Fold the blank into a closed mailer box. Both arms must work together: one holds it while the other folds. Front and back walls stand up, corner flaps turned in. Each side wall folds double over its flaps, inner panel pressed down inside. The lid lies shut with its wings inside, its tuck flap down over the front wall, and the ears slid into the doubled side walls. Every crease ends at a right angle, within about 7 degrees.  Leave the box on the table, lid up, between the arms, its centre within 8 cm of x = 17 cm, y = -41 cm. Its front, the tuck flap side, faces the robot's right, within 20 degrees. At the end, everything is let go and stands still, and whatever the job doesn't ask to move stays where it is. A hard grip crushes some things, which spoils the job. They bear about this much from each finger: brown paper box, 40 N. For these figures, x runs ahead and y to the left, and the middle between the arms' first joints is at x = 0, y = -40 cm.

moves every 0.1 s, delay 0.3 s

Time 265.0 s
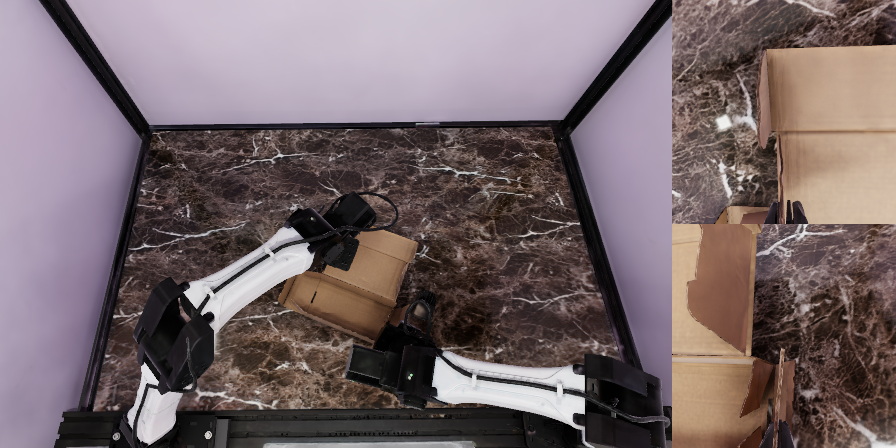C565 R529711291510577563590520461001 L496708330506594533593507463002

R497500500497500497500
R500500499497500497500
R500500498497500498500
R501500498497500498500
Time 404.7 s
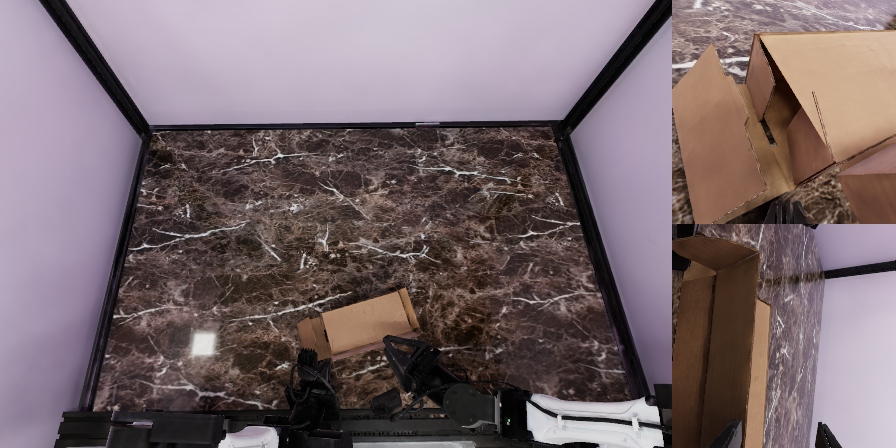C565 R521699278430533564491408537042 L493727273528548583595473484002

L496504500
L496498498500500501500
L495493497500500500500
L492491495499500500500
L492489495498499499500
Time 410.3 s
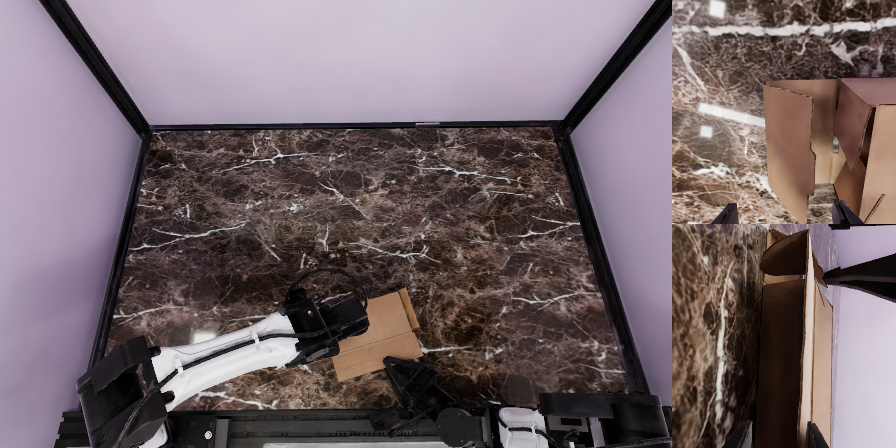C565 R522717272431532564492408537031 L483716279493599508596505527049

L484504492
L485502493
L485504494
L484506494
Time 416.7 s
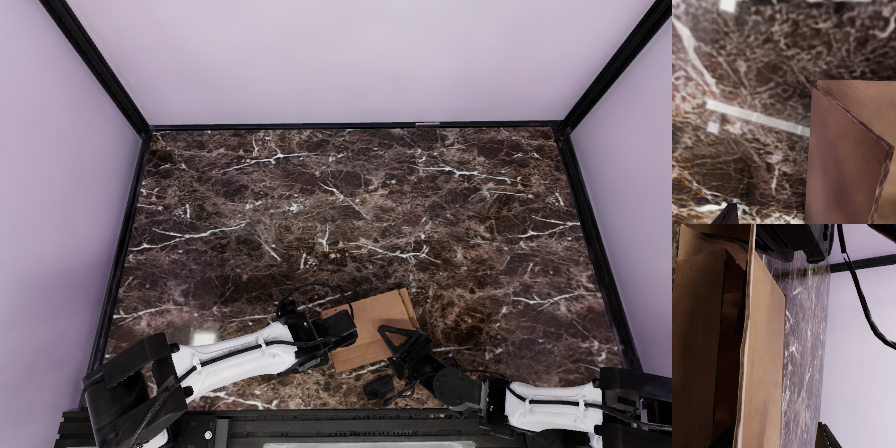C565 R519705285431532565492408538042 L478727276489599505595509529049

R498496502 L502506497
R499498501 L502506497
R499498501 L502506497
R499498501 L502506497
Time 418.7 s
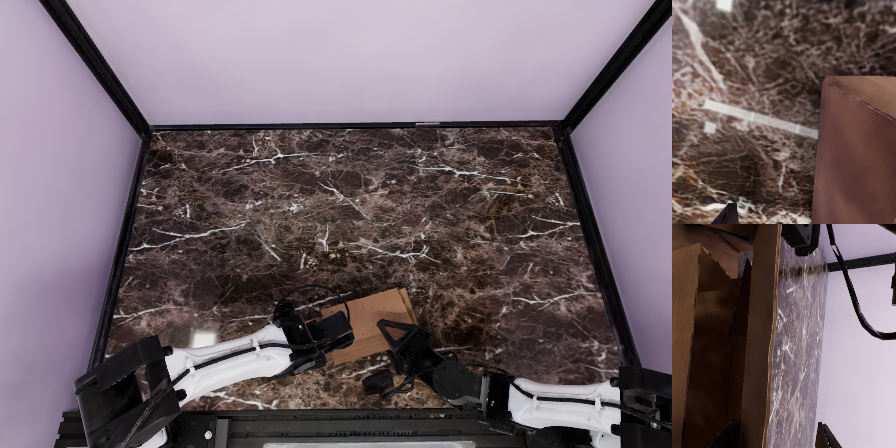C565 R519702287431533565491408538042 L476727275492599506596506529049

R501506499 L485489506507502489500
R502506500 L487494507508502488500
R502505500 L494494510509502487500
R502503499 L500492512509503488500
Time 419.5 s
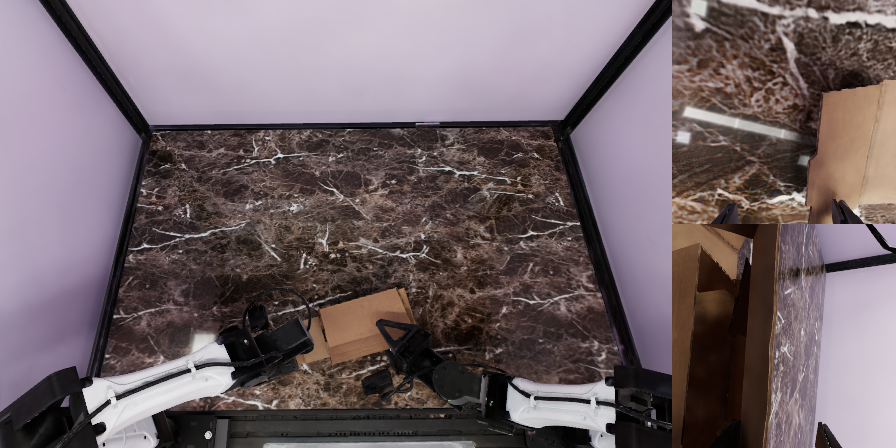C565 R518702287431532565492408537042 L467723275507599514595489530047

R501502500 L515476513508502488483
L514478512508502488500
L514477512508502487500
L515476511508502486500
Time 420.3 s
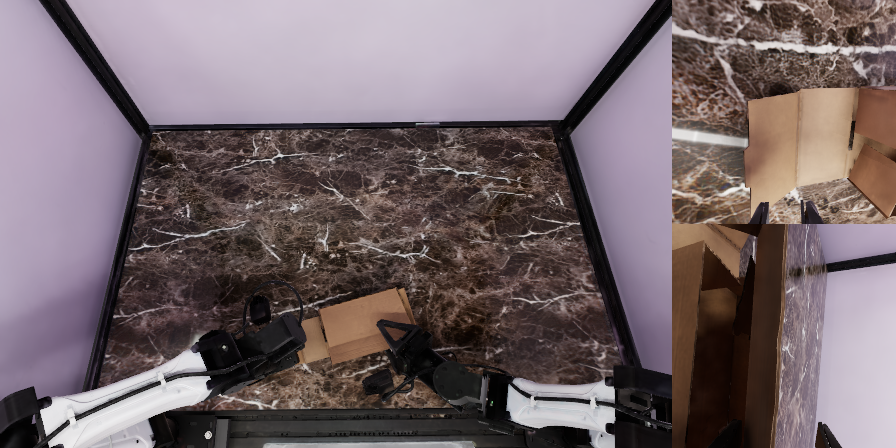C565 R519703287431532565492408538042 L474714279526594524590468528015

L517479513510500483500
L518478514511500481500
L520478515511499480500
L520479516512498480500
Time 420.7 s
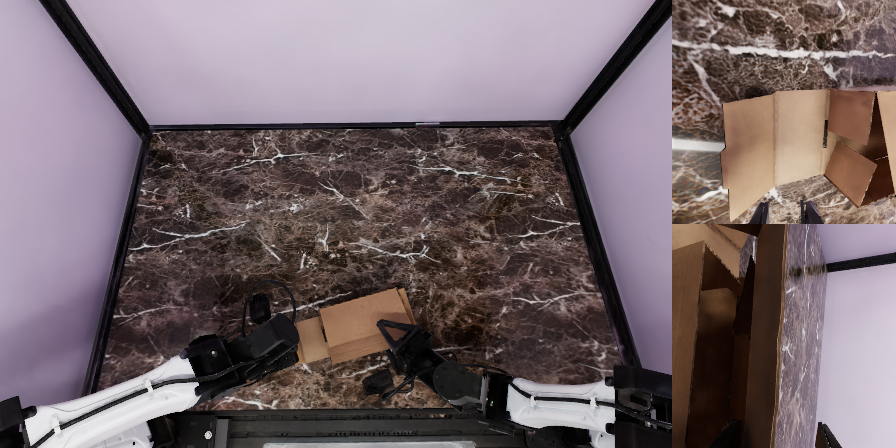C565 R519703287431532565492408538042 L476713280535589529587458527015

L522480517512498480500
L523480517511498480500
L522480516511498481500
L521480516510498481500
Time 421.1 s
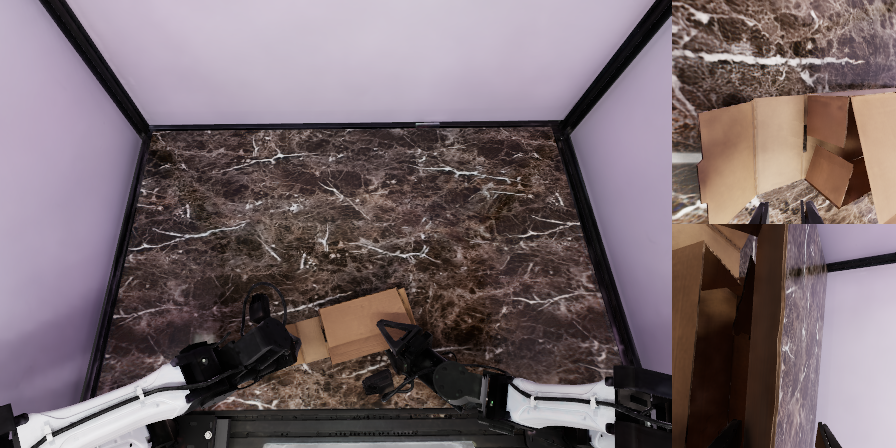C565 R519703287431532565492408538042 L478712281544583535581446524015

L521482516510498483500
L520484515509498485500
L520488515507499488500
L519491514506499490500
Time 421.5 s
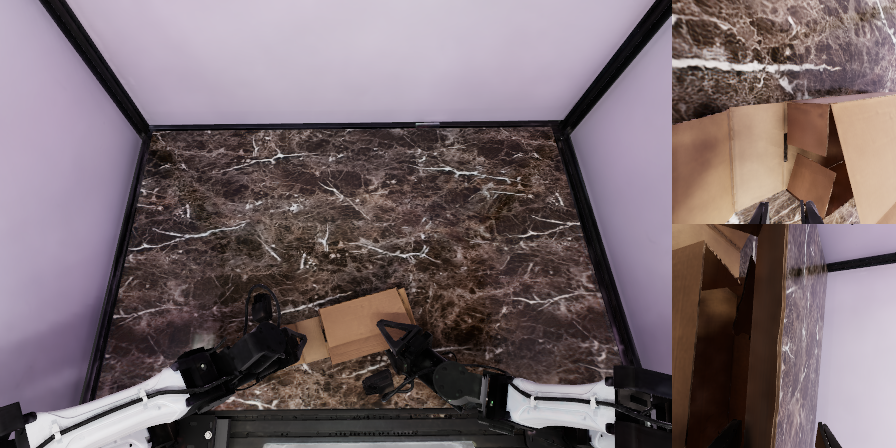C565 R519703287431533565492408538042 L481713283553575540574436522015

L517492513506499491500
L515492511505500492500
L514491510505500492500
L513490510505500492500
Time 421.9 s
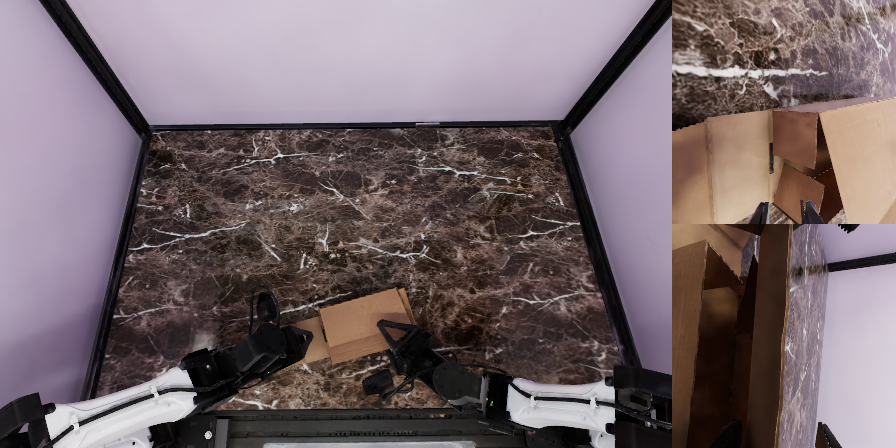C565 R519703287431533565491408538042 L484715285556572542571433522015

L511488509505500493500
L510487508505500494500
L509485508504500494500
L508486508504500494500
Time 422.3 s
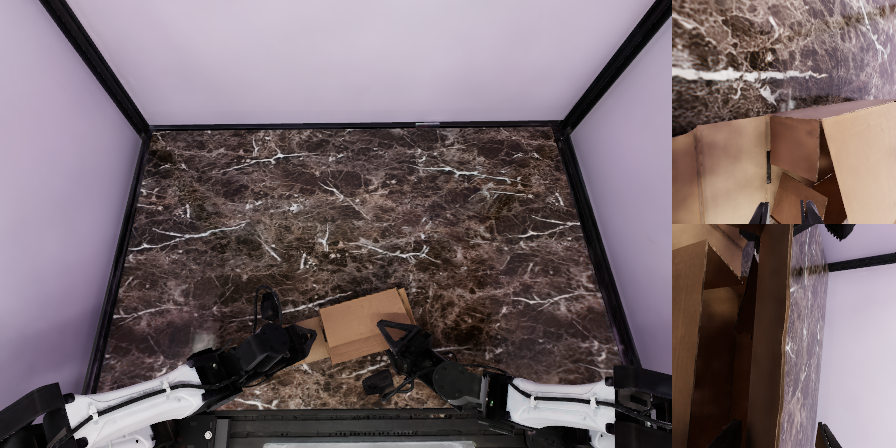C565 R519703287431533565491408538042 L485716286557570543569431521015

L508487507504500495500
L508487507504500495500
L506488506503500496500
L505490505503500497500
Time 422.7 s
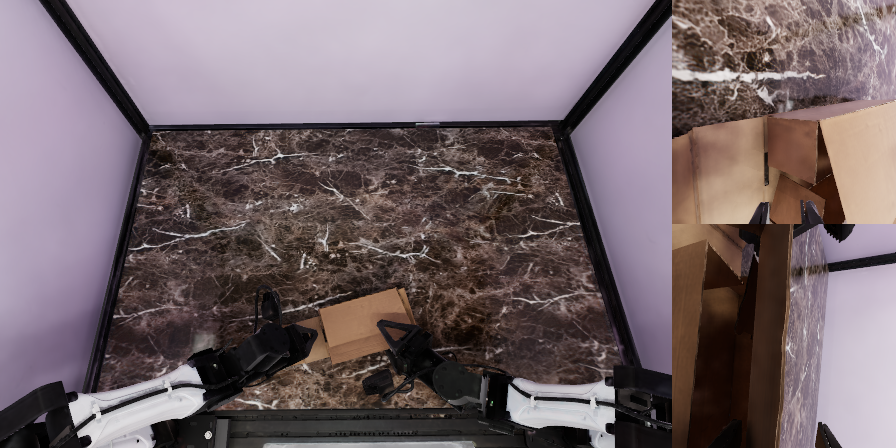C565 R519703287431533565491408538042 L486716286558569543568430521015

L503492504502499498500
L503493503
L503494502
L503495502
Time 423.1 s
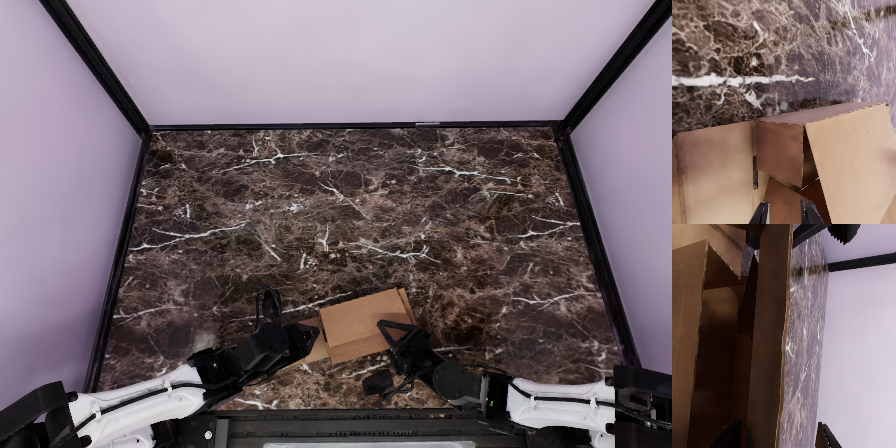C565 R519703287431533565491408538042 L487714287559567544566428520015

L503495502
L503495502
L502495502
L501497501
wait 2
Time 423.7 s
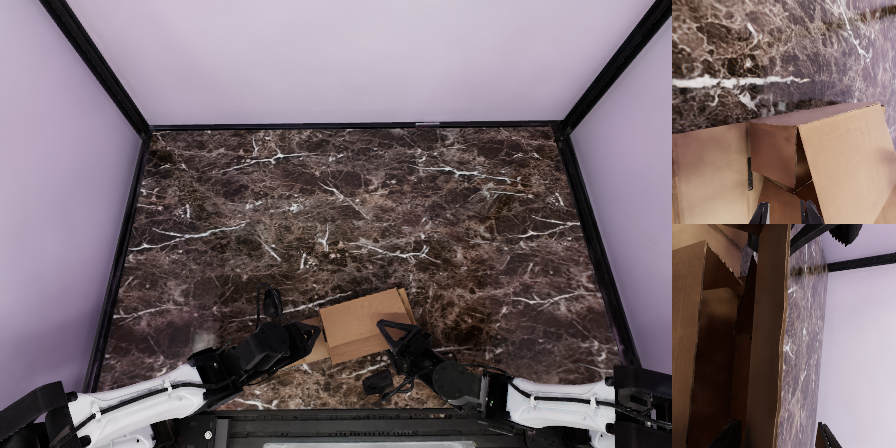C565 R519703287431533565492408538042 L487713287560566545566427519015

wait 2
L500503502500501500500
L502506503500503500500
L504507504
L505510503500503501500
L506512501500503501500
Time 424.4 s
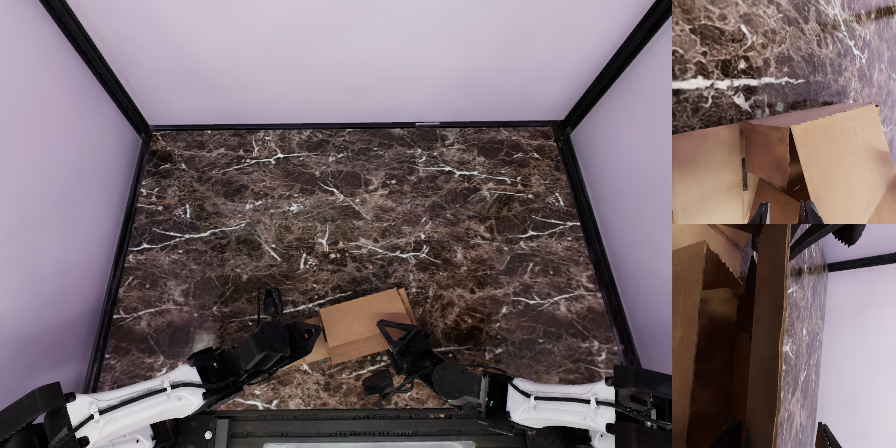C565 R519703287431533565492408538042 L488713288561565546565426519015

L507511500500504501500
L508509501500504501500
L507508501500504501500
L507508501500503501500
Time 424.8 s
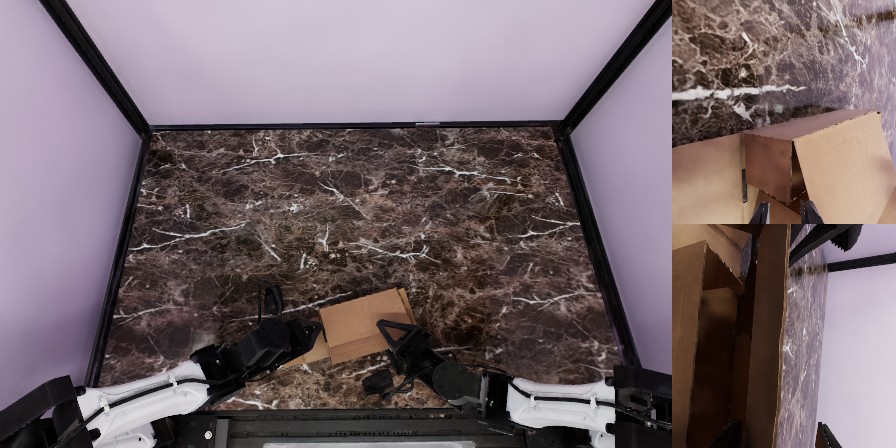C565 R519703287431533565492408538042 L488714290560565546565426520015

L506508500500503501500
L505511500500503501500
L504513499500503501500
L503514498500503501500
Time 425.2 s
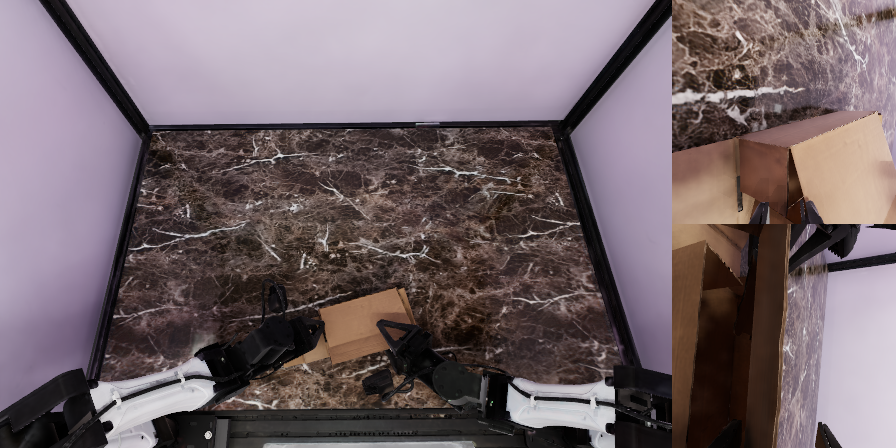C565 R519703287431533565492408538042 L490715290561565546565426519015

L501513497500503501500
L500513497500503502500
L499514496499503502500
L497515495499503503500
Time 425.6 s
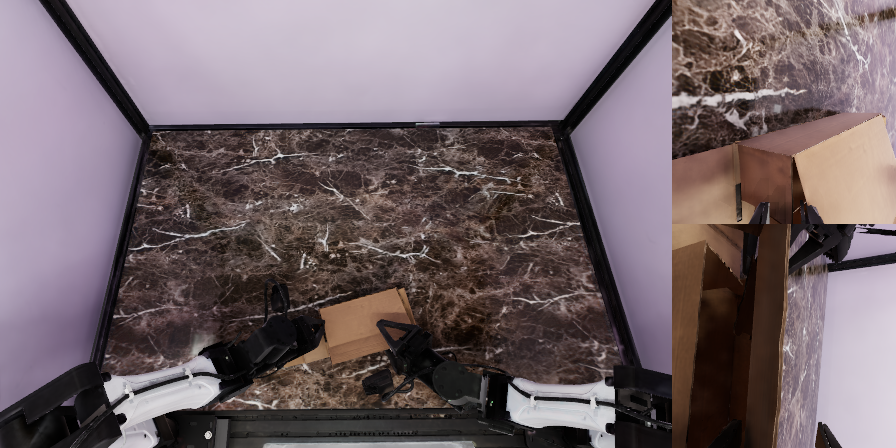C565 R519703287431533565492408538042 L491717291561564546564425519015

L497514494499503503500
L496513494499503503500
L496514494498503503500
L495514494498503504500
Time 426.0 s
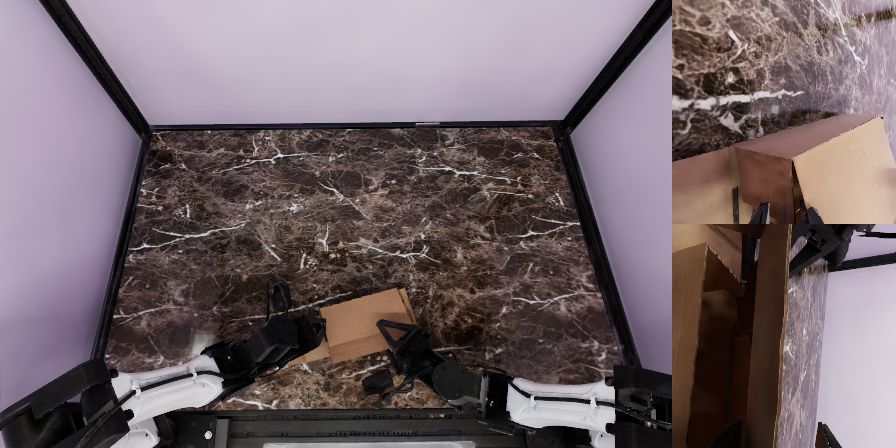C565 R519703287431533565492408538042 L492717292562563547563425518015

L495514493498503504500
L495513494498503503500
L496510494499502503500
L496508496
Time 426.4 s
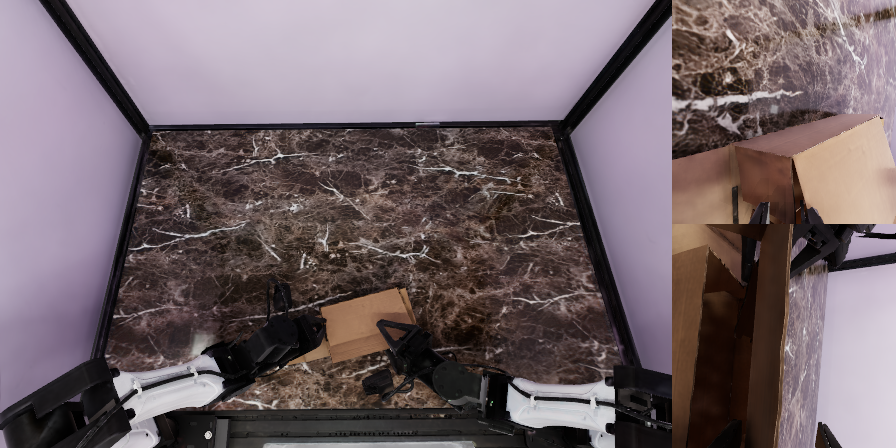C565 R519703287431533565492408538042 L492718291562564546564425518015

L497504498
L497504499
L498504498
L498504498
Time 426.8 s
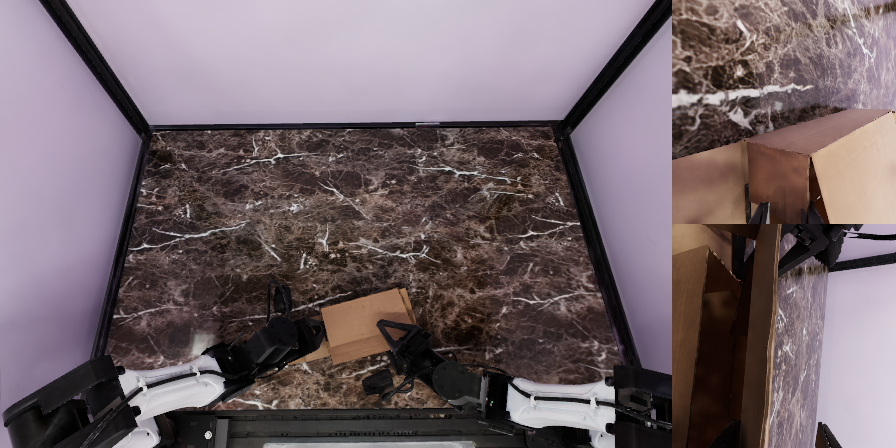C565 R519703287431533565492408538042 L491719291562564545565426517015

L498504499
L497503499
L497504499
L498503498
L498503499
L498503499
L498503499
R500499500500501499500 L498505499
R499499501501502499500 L498506500
R498498502501504499507 L499507501499501501500
R498496503501505499507 L500506501
R498497503501506498509 L501503501
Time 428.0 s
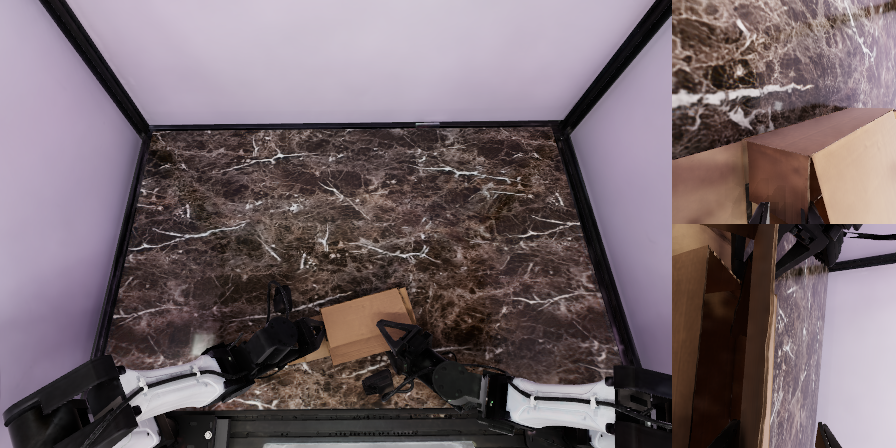C565 R518703287431533565491408538042 L491720290562565544565426517015

R500499502501506497505 L500500502
R501501502500507497507 L500500502
R502501503500507497500 L500500502
R502501503500506498500 L500500502
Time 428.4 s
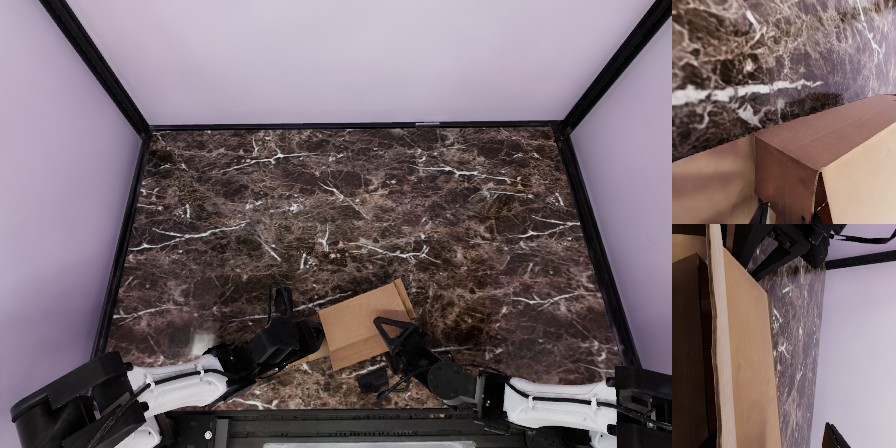C565 R516701287433532567492407537052 L491722290562566543566427517015

R503502503499505498500 L500500502
R503500504498505499500
R502498504497504499500
R501495506496504499506
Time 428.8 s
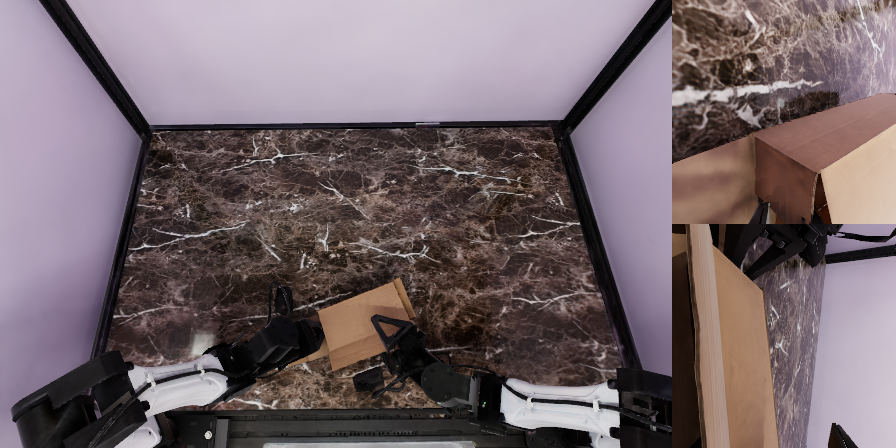C565 R516701288436533569491407536056 L491722290562566543566427517015

R501492508495504499506
R501489509494504499508
R500486509494504500505
R500486509493503500507
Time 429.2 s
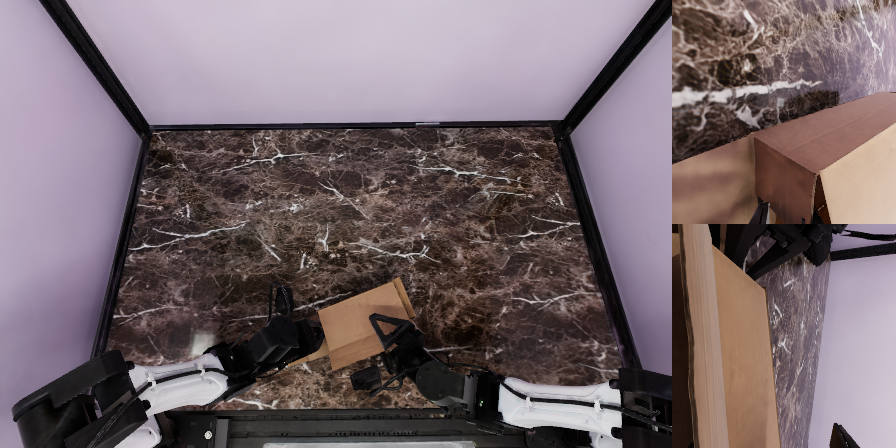C565 R515701288437537569488408538061 L491722290562565543566427517015

R500488508493503500500
R499488508493502500507 L501497501
R499488509493502500505 L501497501
R498487509492502500508 L502496501
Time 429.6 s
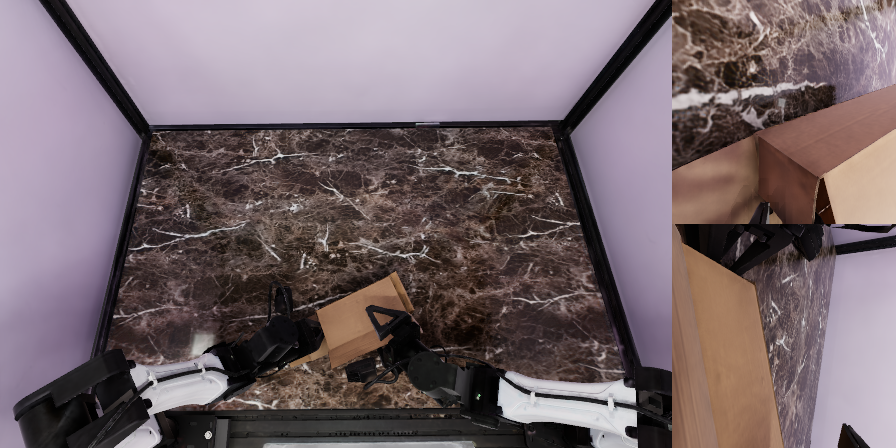C565 R513698291440541569488410542068 L491723290562566543566427517015

R498486510492502500505 L502496501
R498486510492502500508 L502495501
R498487510492502500505 L503496501
R498489509492502500508 L502496501
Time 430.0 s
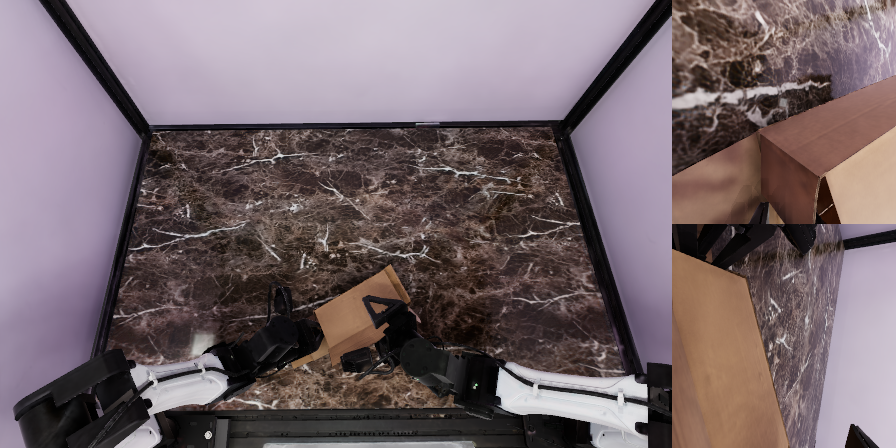C565 R512696295442546567486413547077 L491723290561567543567428517015

R498491509492502500505 L502496501
R499494509492502499500 L502496501
R500497509491502499500 L503496501
R501501506493502499500 L502496501
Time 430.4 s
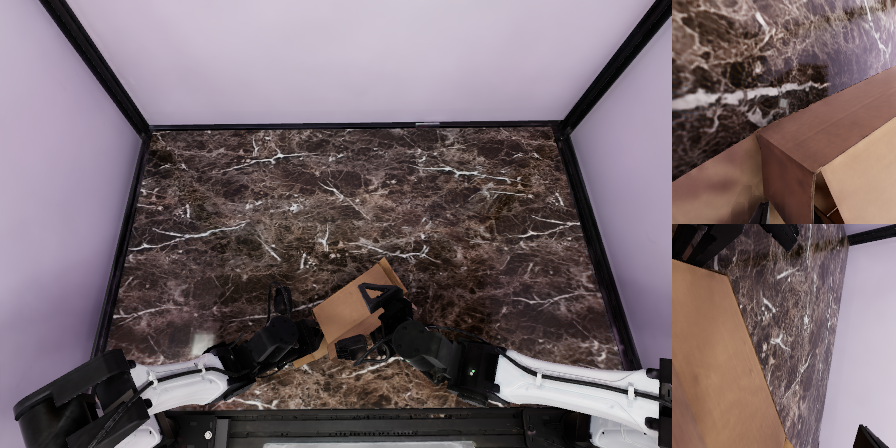C565 R510691298443550566486416552086 L490723290561567543567428517015

R502505502494501499500 L502496501
R503508498496501499500 L502496501
R503507498496501499500 L502496501
R502506499497501499500 L502496501
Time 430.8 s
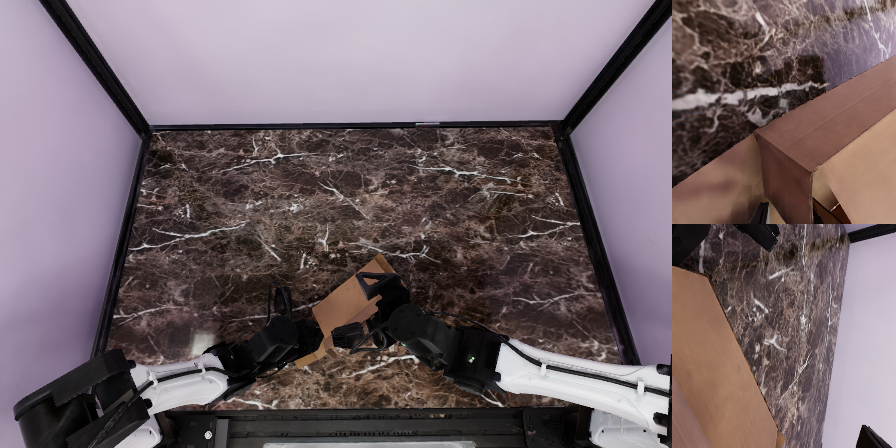C565 R509689301444553564487418556086 L491723290561567543567428517015

R502505499497501499500 L502496501
R502504500 L502497501
R501502501 L502497501
L502498500
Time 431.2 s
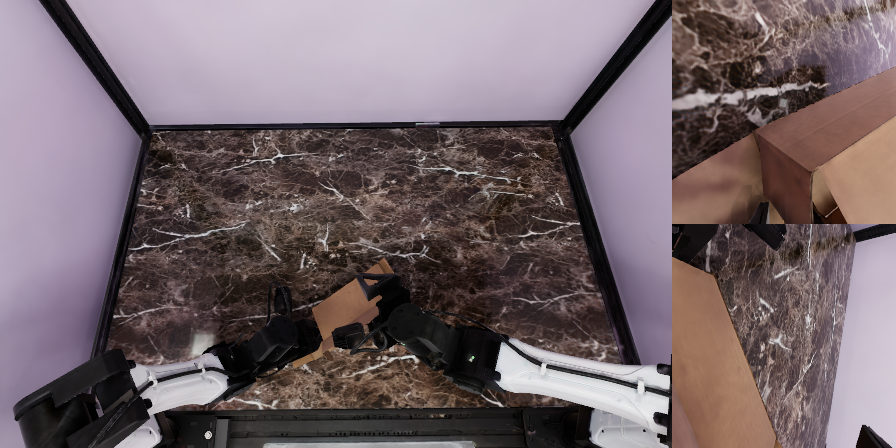C565 R510690300444555563486419558086 L491723290561567543567428517015

L502498500
L502498500
L501498501
L501498501
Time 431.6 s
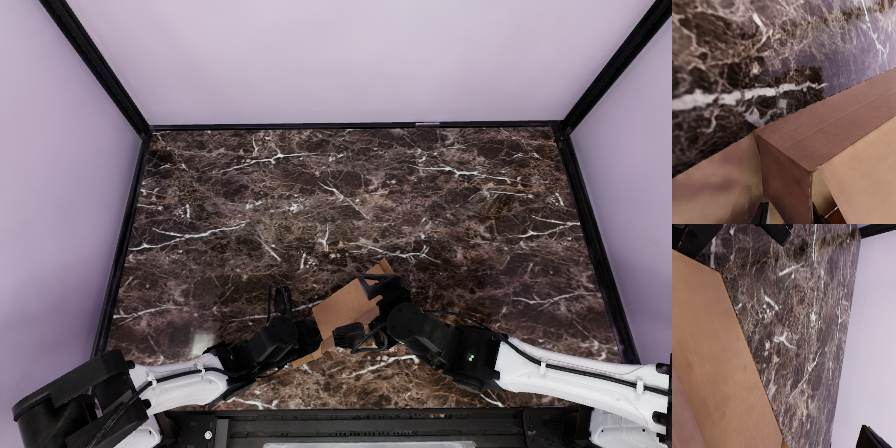C565 R510691301445556563486420559086 L491722290561566543567427517015

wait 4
L497496498
L494493496
L490490494
L486493491
L482500488497500503500
L481503486497500505500
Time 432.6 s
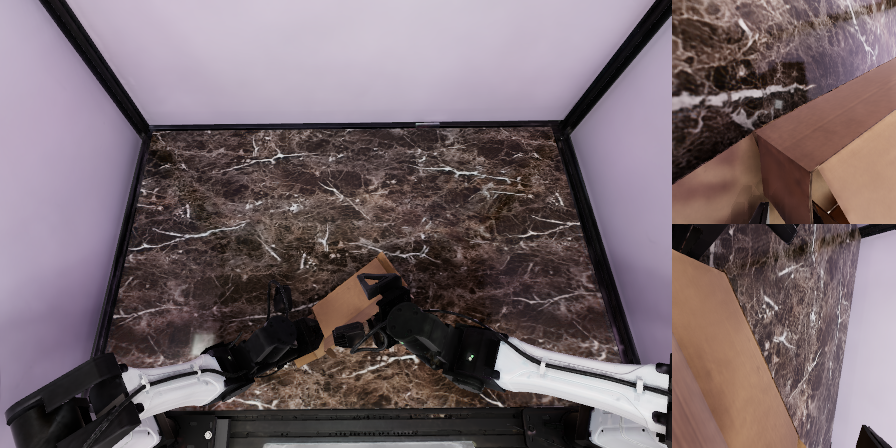C565 R510691301445556563486420559086 L491718291564563545564424515015

R501501499501500501500 L481504486496500505500
R502501499502500501500 L481503487496500505500
R503501498504500501500 L483507490496500505500
R504502497505500501500 L487512491496500505500
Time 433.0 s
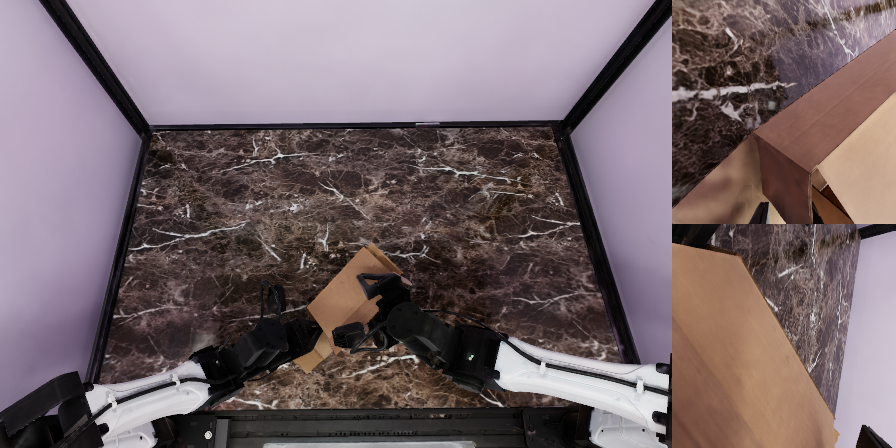C565 R510690301445556562486420559086 L488713289565562545563424515015

R506505496505500500500 L490515492496500505500
R509505497506501500500 L491516493496500505500
R509503497508501500500 L492515494497500504500
R509501496509500501500 L492514495497500504500
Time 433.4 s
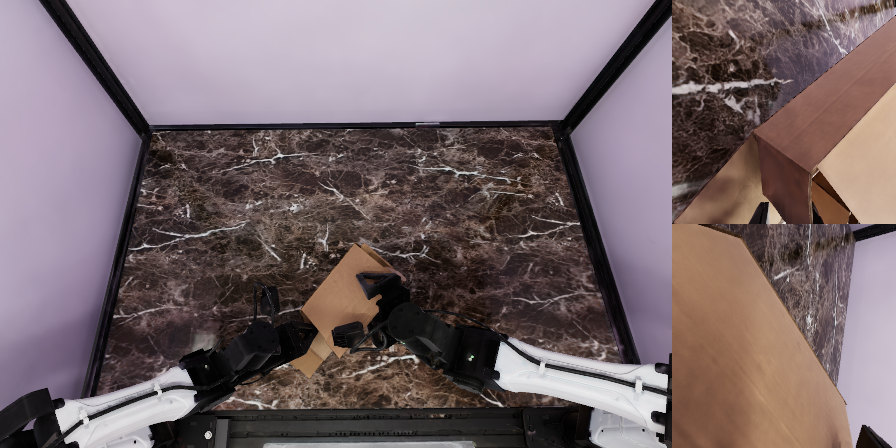C565 R510691301444554563488420558086 L486711287564562545563424515015

R508499495510500501500 L494512495497500503500
R507495495510500502500 L497508497498500502500
R506492495511500504500 L498505498
R507491495511500504500 L499505499
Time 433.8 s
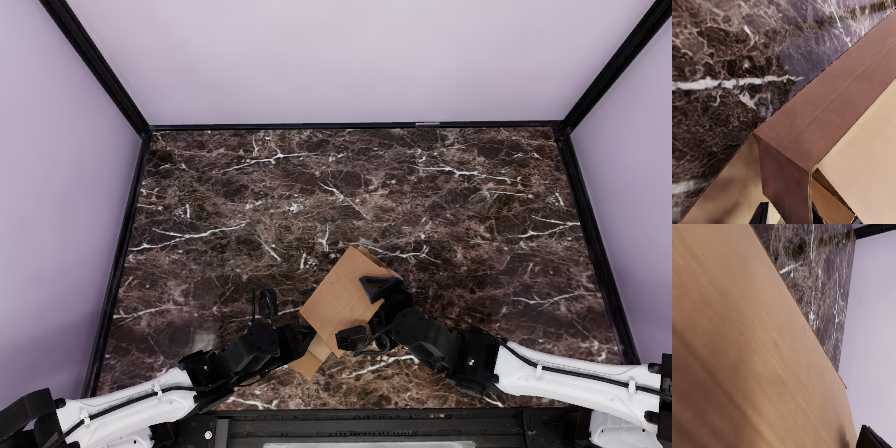C565 R512694300444552565487418555086 L485713286563564544565426516015

R508491494511501504500 L499504499
R507489494511501505500 L500503499
R507487494511501505500
R507487495511501505500
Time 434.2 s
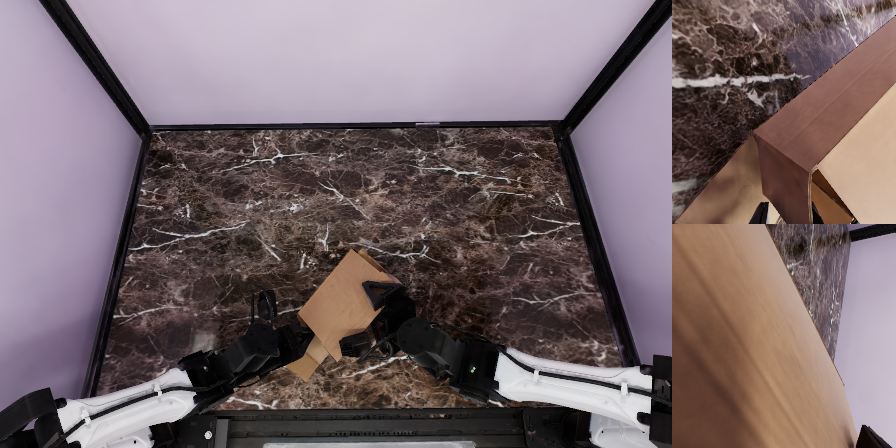C565 R513696299443548567487414550086 L484714286562565543566426516015

R508488495512501505500
R508488494512501505500
R508489494511501505500
R508490494511501505500
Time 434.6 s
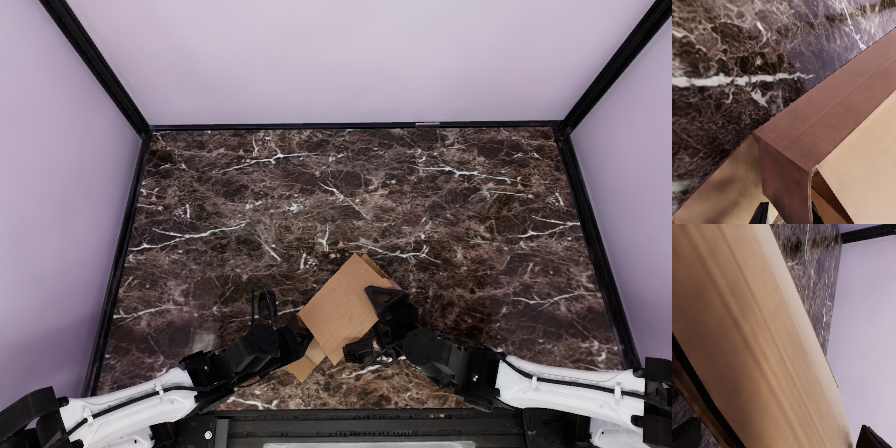C565 R514696297442542570488411544086 L484715286562565543566427516015

R507490495510501505500
R508493494510501504500
R507495494510501503500
R508497494509501503500
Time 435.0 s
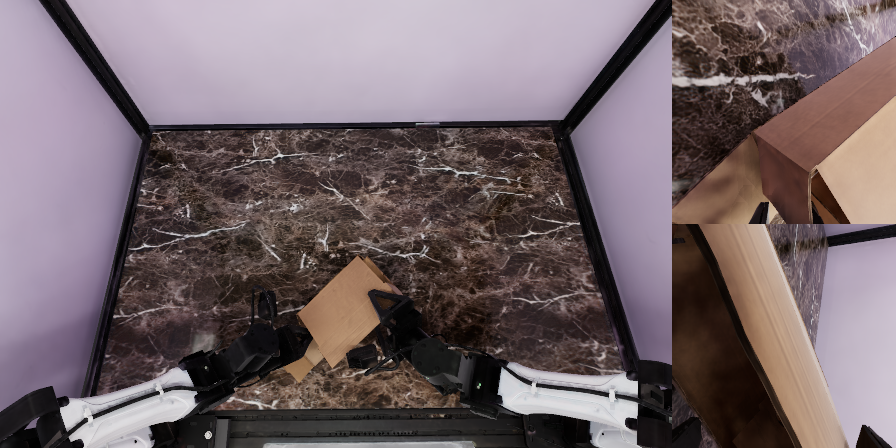C565 R515696296440535572491408537086 L484715286562565543566427517015

R508500495508501502500
R508500496508501502500
R507500497507501502500
R507500497507501501500
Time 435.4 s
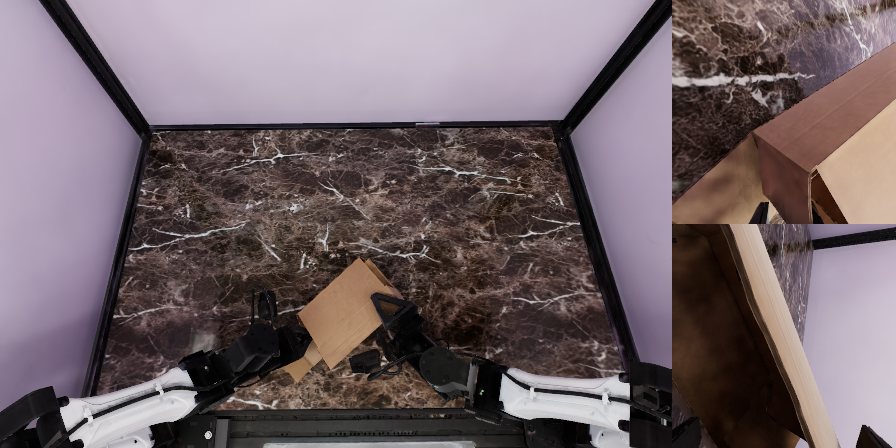C565 R516695294439529574493405532086 L484715286562565543566427517015

R507499497505501501500
R506499497504502501500
R506499497503502500500
R506500496503501500500
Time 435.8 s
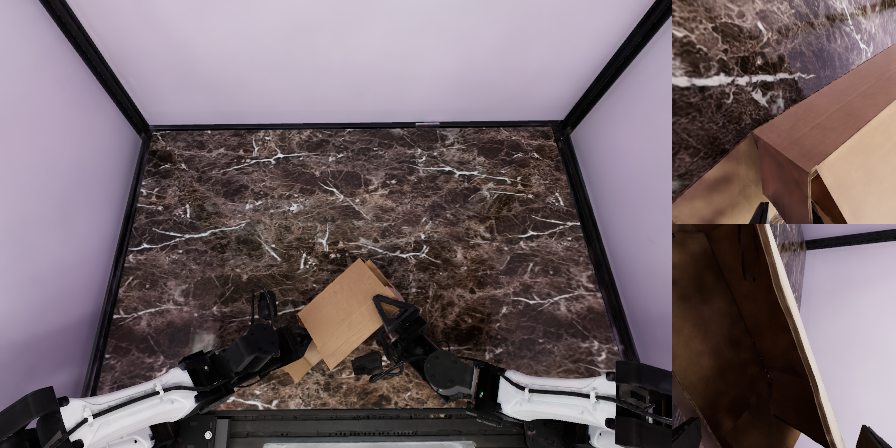C565 R516695294438525575495404528086 L484715286562565543566427517015

R506501497
R506501497
R503500499
hold
